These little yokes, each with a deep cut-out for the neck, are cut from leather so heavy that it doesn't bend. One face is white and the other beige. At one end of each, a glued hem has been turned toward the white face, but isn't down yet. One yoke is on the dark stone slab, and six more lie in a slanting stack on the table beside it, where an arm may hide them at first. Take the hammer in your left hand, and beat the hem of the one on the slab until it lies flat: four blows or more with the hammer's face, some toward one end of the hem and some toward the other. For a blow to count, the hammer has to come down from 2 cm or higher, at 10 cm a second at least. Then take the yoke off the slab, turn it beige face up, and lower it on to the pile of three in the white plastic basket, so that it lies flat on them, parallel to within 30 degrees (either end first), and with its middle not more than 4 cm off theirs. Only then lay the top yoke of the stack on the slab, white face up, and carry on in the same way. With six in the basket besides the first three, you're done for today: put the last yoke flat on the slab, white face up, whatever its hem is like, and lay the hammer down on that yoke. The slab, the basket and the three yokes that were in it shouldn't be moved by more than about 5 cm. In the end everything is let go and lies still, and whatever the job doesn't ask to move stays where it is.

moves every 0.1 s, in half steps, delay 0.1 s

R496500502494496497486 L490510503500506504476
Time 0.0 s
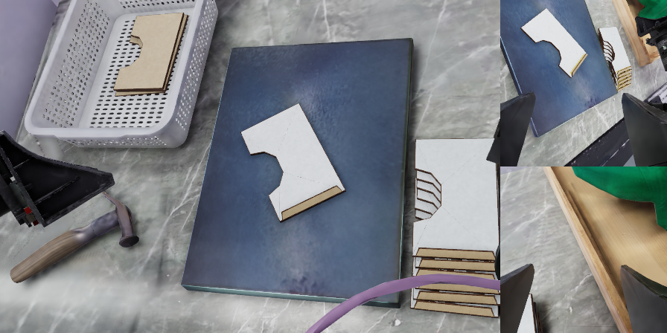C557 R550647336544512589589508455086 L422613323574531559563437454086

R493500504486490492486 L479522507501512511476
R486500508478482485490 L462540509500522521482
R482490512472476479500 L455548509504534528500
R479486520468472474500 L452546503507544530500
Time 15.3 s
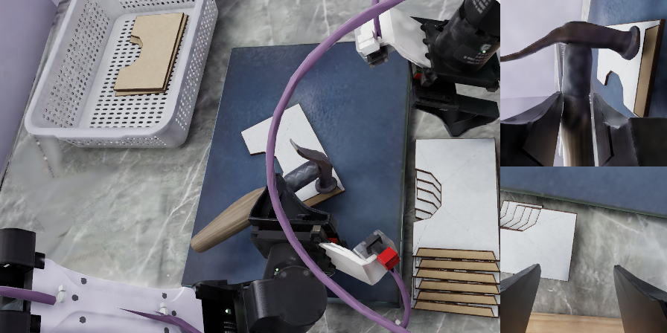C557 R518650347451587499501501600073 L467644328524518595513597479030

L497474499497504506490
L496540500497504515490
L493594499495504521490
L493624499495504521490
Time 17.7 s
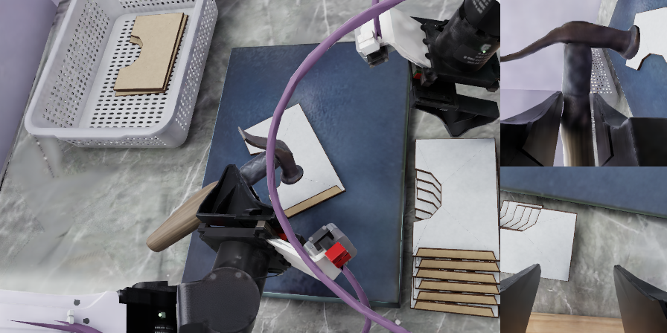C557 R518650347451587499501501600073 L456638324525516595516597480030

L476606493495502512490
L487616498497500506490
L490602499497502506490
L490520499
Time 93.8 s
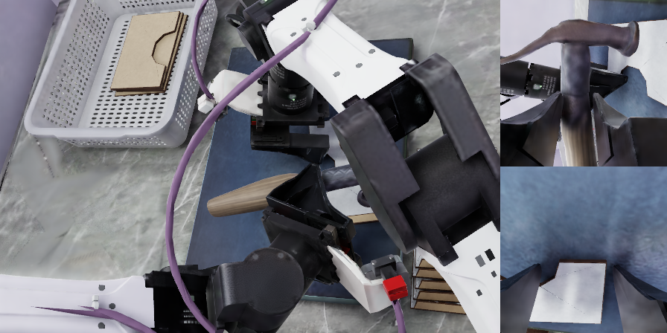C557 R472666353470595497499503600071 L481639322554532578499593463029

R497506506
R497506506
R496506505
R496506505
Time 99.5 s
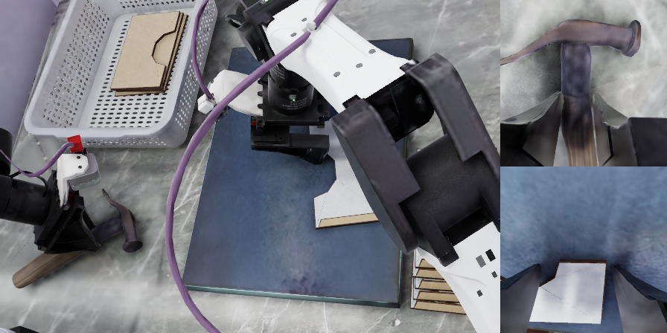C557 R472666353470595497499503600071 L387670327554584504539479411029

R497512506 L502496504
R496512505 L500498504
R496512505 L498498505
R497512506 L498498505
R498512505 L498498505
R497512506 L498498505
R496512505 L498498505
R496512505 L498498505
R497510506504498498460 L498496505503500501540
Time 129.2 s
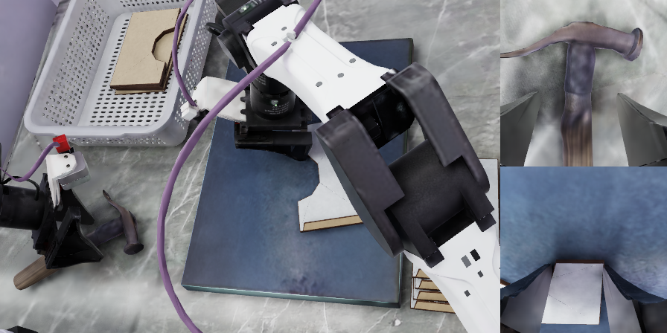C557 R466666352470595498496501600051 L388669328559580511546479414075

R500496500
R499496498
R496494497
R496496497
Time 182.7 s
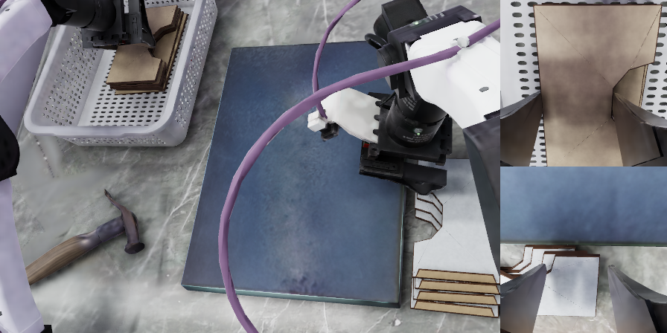C557 R507666335470595503516502599061 L397664418512583554598497483067

R504496498
R503496501
hold
hold
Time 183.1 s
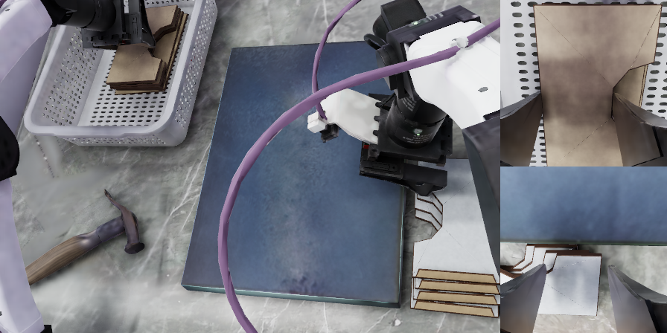C557 R508666334471596503516502599061 L397664418512583554598497483067

hold
hold
hold
hold
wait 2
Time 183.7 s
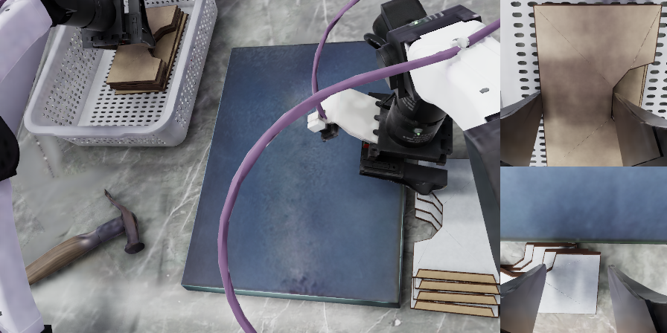C557 R508665334471596503516501599061 L397664418512583554598497483067

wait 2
R499506503
R499510503
R499514503
R499518503
R499522503
R500526500
R501530497
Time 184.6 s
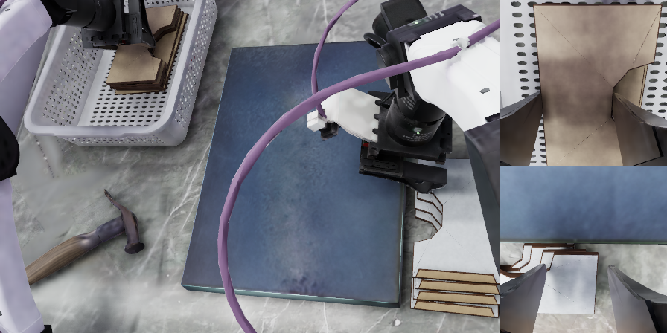C557 R507665335471595505516500599061 L397664418512583554598497483067

R502534492
R503534489
R504534486
R502530487
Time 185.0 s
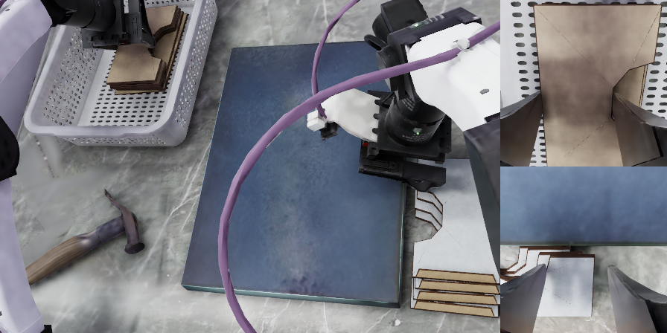C557 R507666336470595506516499599061 L397664418512583554598497483067

R502530487
R504530486493500499500
R504528486493500499500
R502526487493500499500
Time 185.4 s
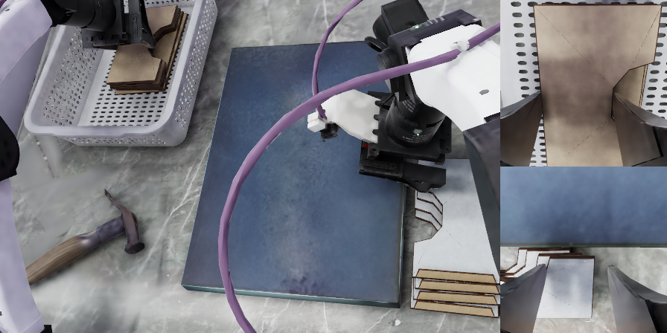C557 R508667335470595506516499599061 L397664418512583554598497483067

R501520493
R501514497
R501508497
R499506498
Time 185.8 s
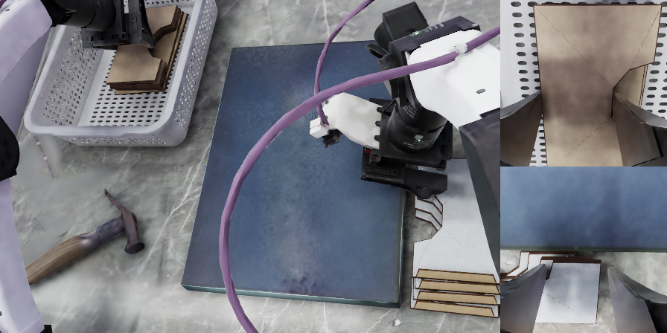C557 R508669335471596504516501599061 L397664418512583554598497483067

R500506500
R502506499
R501506497
R499504498
R499506498
R499504498
R499504498
R499504498
R499504498
R501504497500500500460 L500500500500500500514
R500504496500500500460 L500500500500500500510
R499504503503500501460 L500500500500500500509
R500504504504500500460
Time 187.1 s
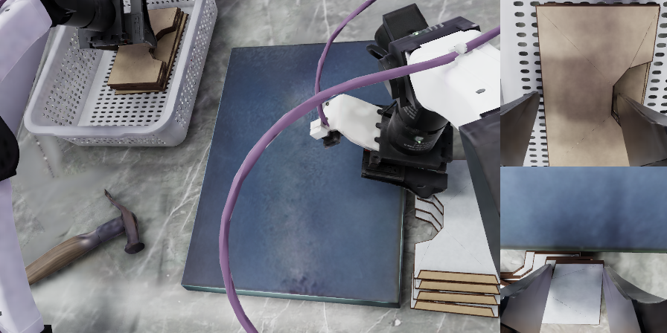C557 R508669333470595502517503599050 L396665418511583554599498483077

R503502510504500500460 L501480497
R504498516504500500460 L498462492
R507496526 L497434486500502500500
R508492532 L497406479499504498500
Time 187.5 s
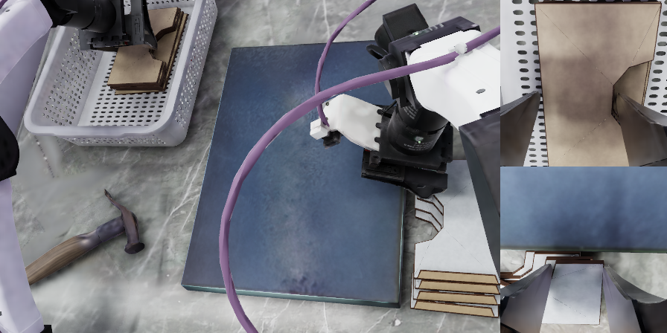C557 R508669333470595502517503599050 L396665417511584553599498483076

R508490536 L498394480501506497500
R508478536507498501490 L499374482504512495500
R509466538509498500490 L502370478503518496500
R509456538512498500490 L498372471500522496500
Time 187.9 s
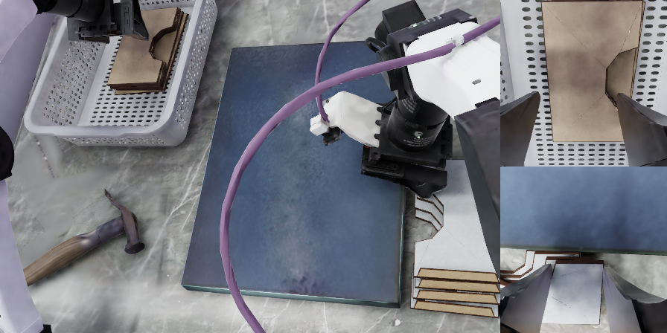C557 R508669333470595498517508598050 L397652416513583554598497480076

R509456538513498500490 L496404472498518496500
R499434539513496500490 L494416451494522497500
R487412534511494499490 L491424430486528496500
R461414537509490500490 L490432407488532495500
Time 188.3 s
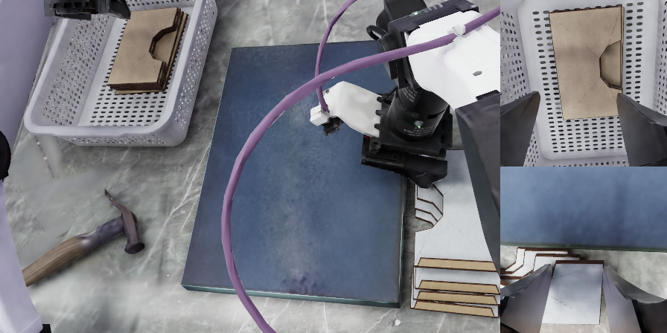C557 R507665339469595501516504599050 L396641413519584551596495472076

R445428528506488499490 L489432397496532493500
R431450515501486497490 L490454389496532493500
R424464507498488496490 L494466401502530492500
R425464513500492496490 L495476421507530492500
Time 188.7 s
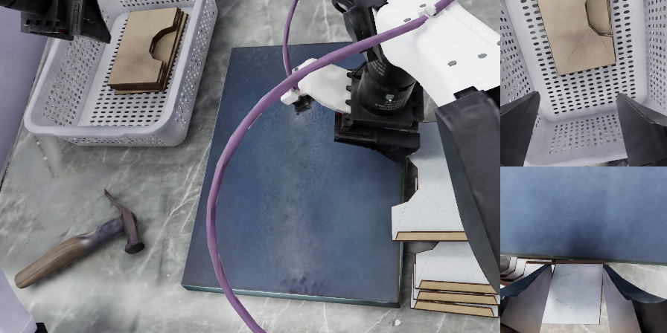C557 R497661344469595500508502600050 L394633396527586544592492461076

R425460518503496496490 L496494418505530493500
R447458515 L499492444505524493500
R446458514504498498490 L499490444507524492500
R444460514501498497490 L497488440507524492500
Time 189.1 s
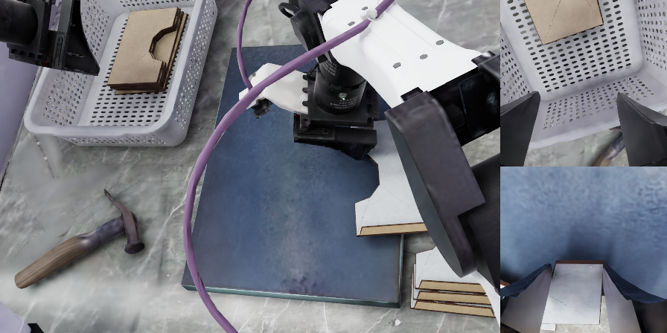C557 R486661347469595499504502600050 L392634384532586540587489452076

R430458522504496498490 L494498419504528491500
R441462514 L498492437505522493500
R448466505501498497490 L499494439507524492500
R455468504501498497490 L501502436504526491500
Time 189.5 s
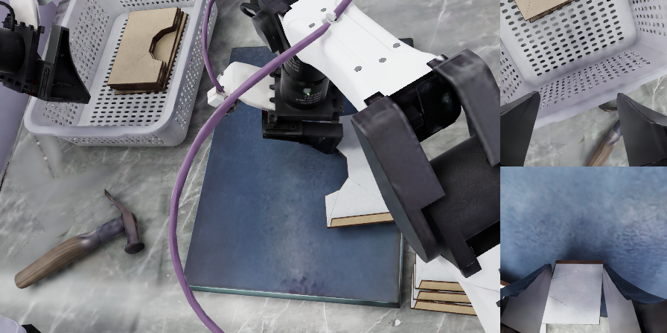C557 R476661350469595498499502600050 L390635373537585538583488445076

R449468514503498496490 L499514419501528490500
R459470509 L500508436501522493500
R472480499501498497490 L501506436502524492500
R487488493 L503512430501526490500
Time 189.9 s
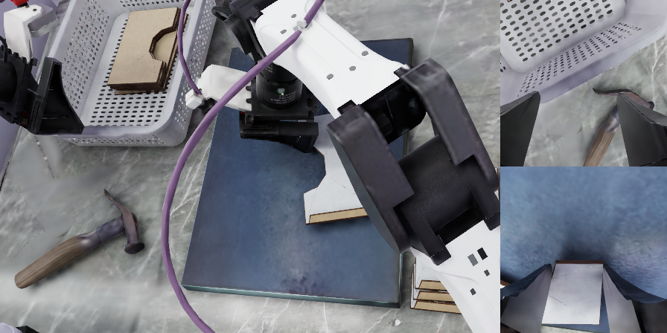C557 R468664353470595496497503600050 L389637362541584534577487438076

R493494499504500498490 L500524411497528490500
R492490502 L500516429497522490500
R492490502 L504512427499524489500
R495488498 L506516419496526489500
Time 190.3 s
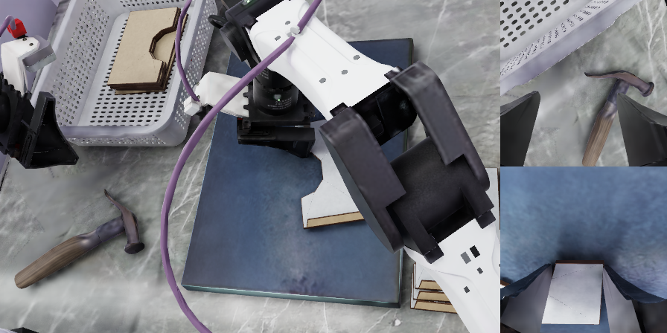C557 R467666353470595496496503600050 L387641352545584531571487431076

R498488496 L504526402493526488500
R498488496 L506518419493522488500
R498490496 L508524423493526488500
R498494496 L510534422493528488500
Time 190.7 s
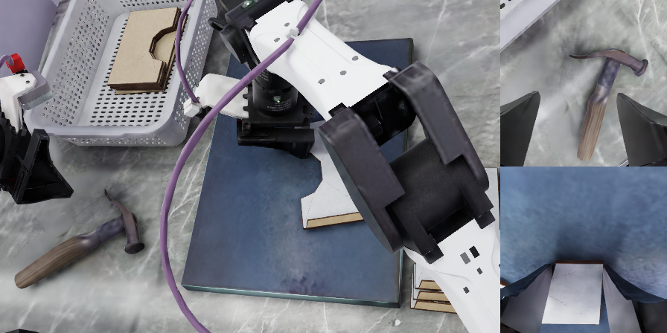C557 R467666353470595496496503600050 L385645342548584526565486425076

R498496496 L511542419491528487500
R498496496 L513556432491528487500
R498494496 L517560452494530485500
R498494496 L518558465494526485500
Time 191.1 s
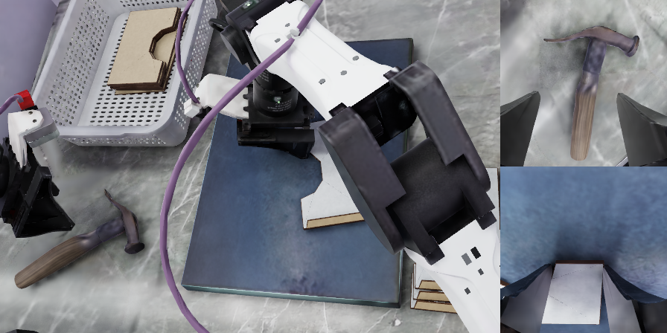C557 R467666353470595497496502600050 L385653331552584517555483419076

R498494496 L516558480497520486500
R498494496 L515552490498514488500
R498494496 L516546491498510488500
R498494496 L515538494498508488500
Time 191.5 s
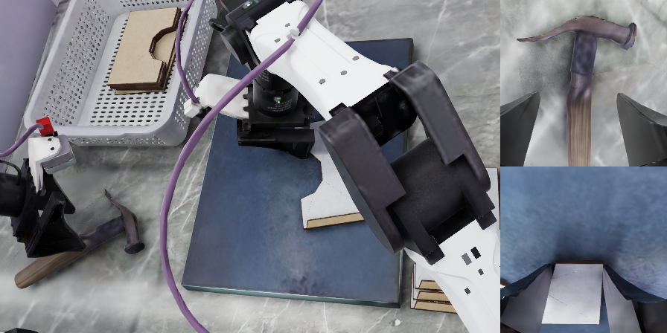C557 R467666353470595497496502600050 L385662329554583513549481415076

R498494496 L516528496498506488500
R498494496 L517524493496504489500
R498494496 L516522491496504489500
R498494496 L517522489493502488500
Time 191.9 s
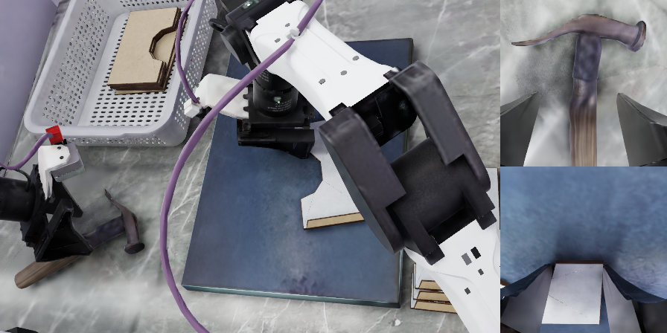C557 R467666353470595497496502600050 L385665329554583513547483414076

R498494496 L517522486493502488500
R498494496 L517522486493502488500
R498494496 L517518486493502488500
R498494496 L517512489493502488500
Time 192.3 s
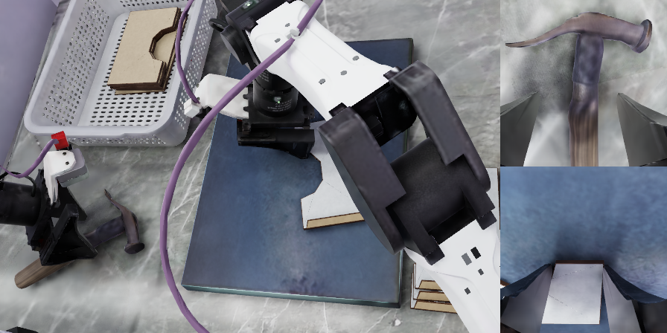C557 R467666353470595497496502600050 L385668329554583513547483413076

R498494496 L517506489492502489500
R498494496 L517504489492502489500
R498494496 L517502486491502487500
R499494498 L516502487492502489500
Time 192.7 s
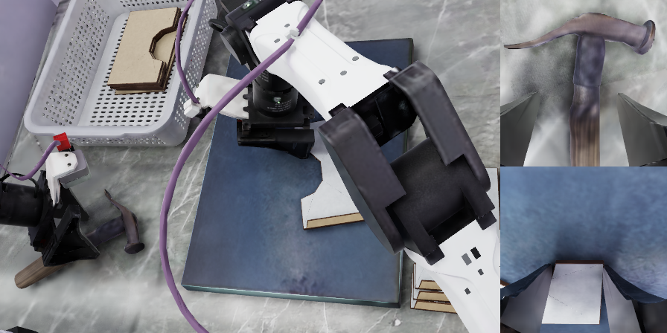C557 R467666353470595497496502600050 L386670329556582512546482413076

R499494498 L512498489493502492500
R499494498 L509498491494500494500
R498494496 L505498493
R498494496 L502498492
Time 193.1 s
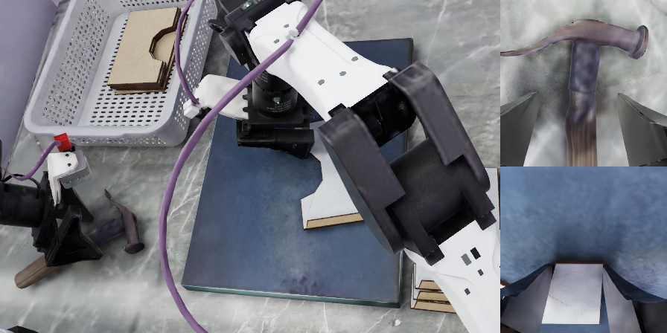C557 R467666353470596497496502600050 L387669329559580512545480413076

R499494498 L502500495
R499494498 L500500496
R498494496
R499494498
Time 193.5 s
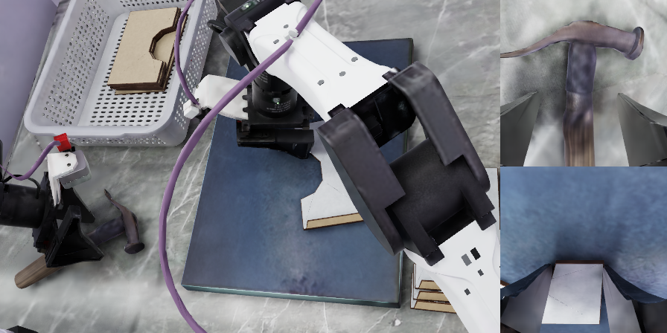C557 R467666353471596498497501600050 L388669328559580511545478413076

R498494496
R499494498
R499494498500500500523 L500506496498498501460
R499494498500500500523 L502510495499498503460
R499494498500500500522 L501514497501498502460
R501494502 L500516500504500503462
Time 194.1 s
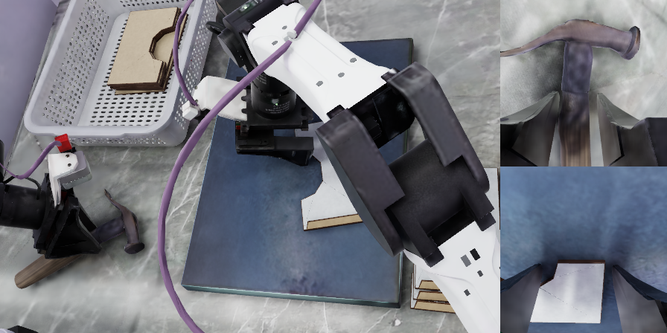C557 R467666353471596498497501600072 L388670327560580509545476414033

R502496504 L497512504505500504467
R502496504 L498512505506500503471
R502496504 L497512504505500504471
R502496504 L497512504505500504471
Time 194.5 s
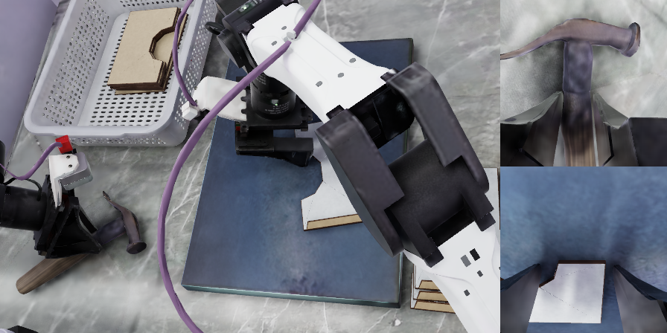C557 R467666353471596498497501600072 L388670327560580509545476414030

R502496504 L497492504507500505490
R501496502 L497472504512502505490
R501496502 L504442503522504506490
L507414505533508510490
L512414505534508509490
L536422499537510509490
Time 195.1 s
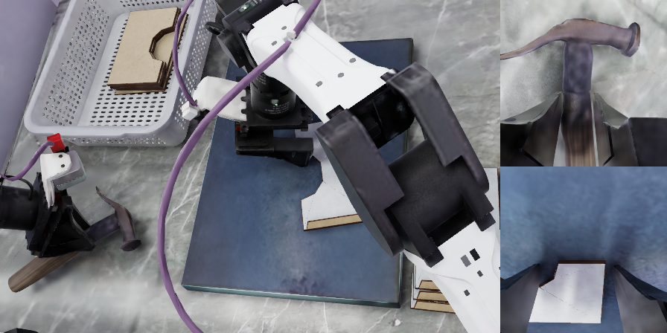C557 R467666353471596498497501600072 L388662326557580516545486412030

L554436495539512508490
L558448493536510508490
L563458495539508508490
L566464505541504509490
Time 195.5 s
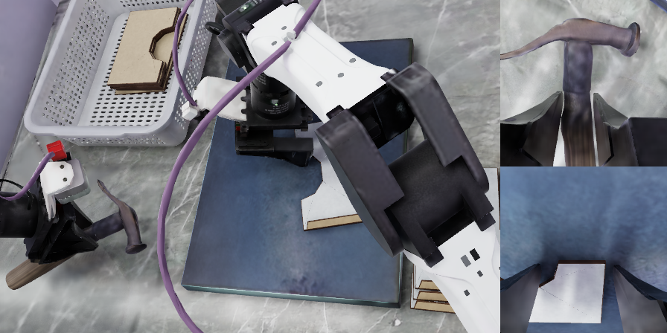C557 R467666353471596498497501600072 L397654321556580522538499407030

L575468509545504507490
L579460516549500507490
L580454525555496504490
L579450532556494502490
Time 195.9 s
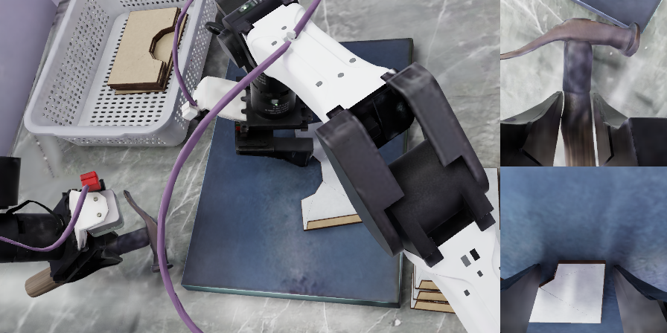C557 R467666353471596497497502600072 L410654314553580526526514405030

L582446537559490500490
L587440543560488497490
L591434546562488493490
L598428554564486488490
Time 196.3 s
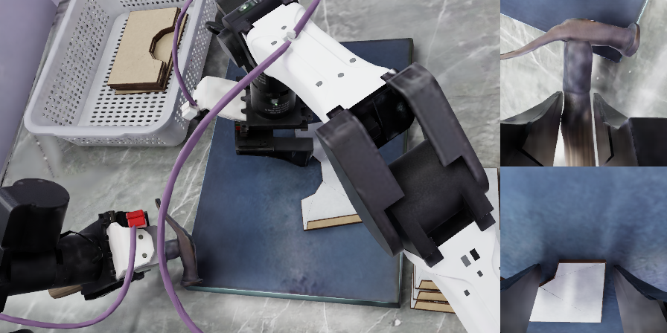C557 R467666353471596497497502600072 L422653310549580534515531406030

L601424561564486483490
L605418563562488480490
L614410568565490476490
L594404565554488470490
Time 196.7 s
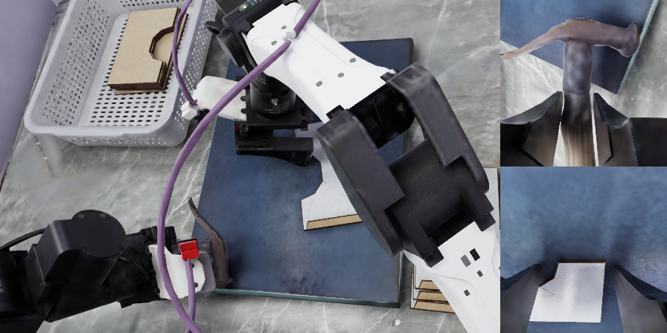C557 R467666353471596498497502600072 L431655311544578545507547412030

L607392562555492468490
L585394556546490463490
L601392552548496467490
L612390551553500469490
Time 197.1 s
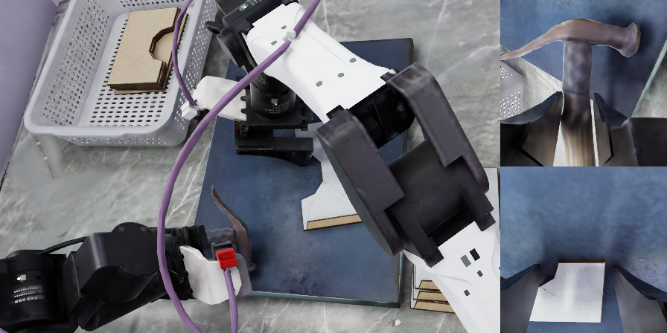C557 R467666353471596498497502600072 L439653314544572554506557418030

L601392547547498470490
L612390546551500468490
L586390544543496465490
L599388544546498468490
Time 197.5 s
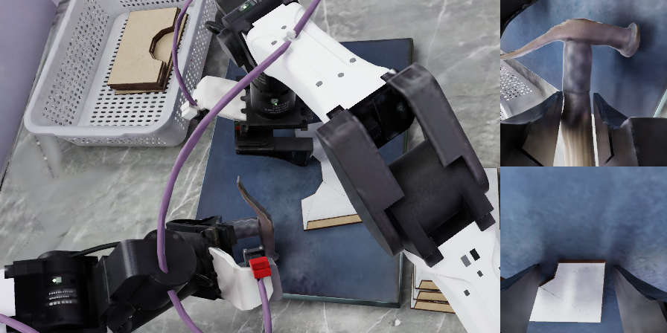C557 R467666353471596498497502600072 L448651316546566559500567426030

L609388541549500469490
L596390539546498468490
L599392535545500466490
L591388537545498466490
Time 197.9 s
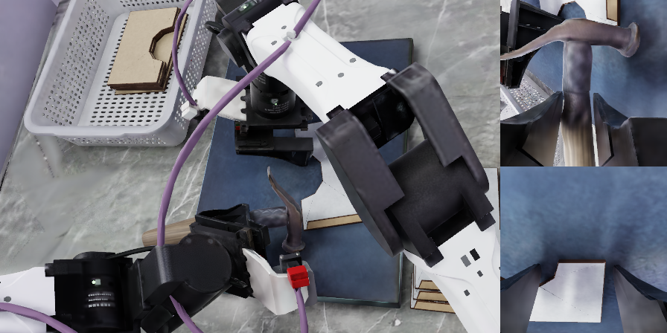C557 R467666353471596498497502600072 L457650318548561564494574433030

L593388536544498467490
L590394531541498466490
L579398528537496464490
L569402526535494463490
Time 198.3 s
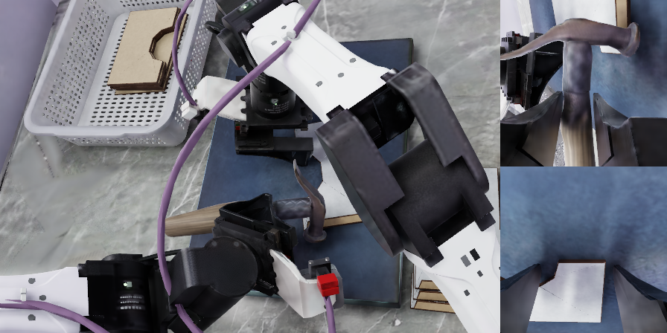C557 R467666353471596498497502600072 L465649319550555567489581442030

L564404525530492463490
L561402524530492463490
L558402523527492462490
L557404521527492462490
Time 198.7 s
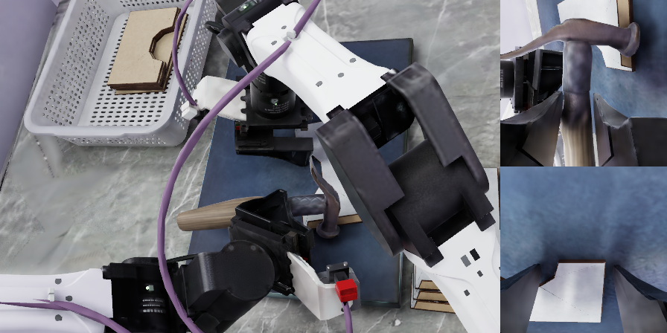C557 R467666353471596498497502600072 L469650320551552569488584446030

L554406520526492463490
L549406519524492464490
L542406518521492463490
L535404518521490463490
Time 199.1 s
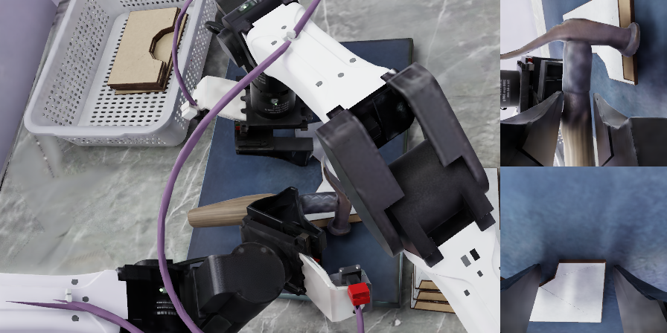C557 R467666353471596498497502600072 L472650321552549569487585449030

L533406519519490464490
L532408517519488464490
L532410517518490465490
L531414515516490466490
